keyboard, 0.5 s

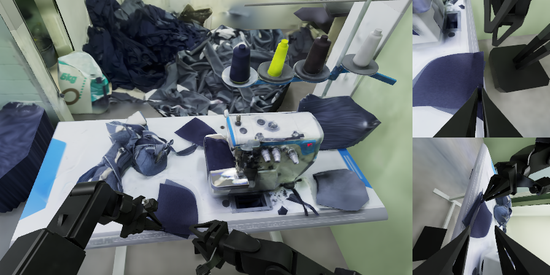R 1 664 240, -81 41 43, -20 -87 46, 44. L -108 687 272, 73 68 -3, -3 -1 -100, 7. Camera 739, 4 74 67, 100 -5 0

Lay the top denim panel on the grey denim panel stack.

R> a21 f11 w12 x1 L> d17 r9 s10 q21 l1 x7
